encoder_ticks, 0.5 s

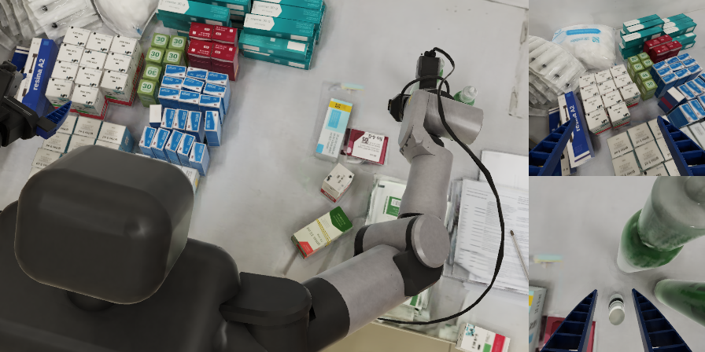R joints -47 -45 23 -47 121 -55 77, 559 -390 69, 47 6 -88, 13 -99 0, 44. L joints 16 16 35 -142 -123 -78 -63, 339 309 229, 78 -24 -58, -30 -95 -1, 102. Camera -39 -217 1338, 28 7 -96, 25 -97 0
1515,1534,2309,1509,3423,1424,2927,44,2231,2225,2446,428,643,1165,1333,102

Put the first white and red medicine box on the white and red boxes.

1586,1394,2273,1314,3312,1268,2830,46,2231,2225,2446,428,643,1165,1333,102
